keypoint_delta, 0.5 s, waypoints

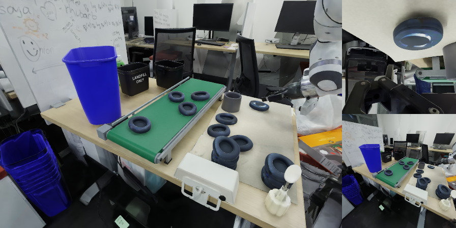R 492 386 788, -50 56 66, -79 1 -61, 89. Camera 465, 0 53 85, 100 0 0

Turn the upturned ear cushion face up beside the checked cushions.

R510491488509512494506511497
